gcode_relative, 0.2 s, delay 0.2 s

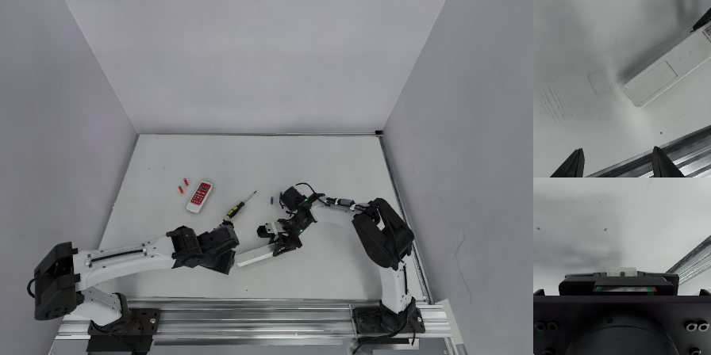R 218 -56 37, -39 59 -71, -92 -27 28, 35. L 157 105 105, 20 -20 -96, -32 -94 13, 55. Camera -116 -25 964, 56 -1 -83, -1 -100 0

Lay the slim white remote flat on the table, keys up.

T1 G91 G1 X2.1 Y4.3 Z10.3 A-2.0 B6.7 C-3.9 S0.0
T2 G91 G1 X3.2 Y2.6 Z6.7 A-0.3 B-6.7 C-4.2 S68.2
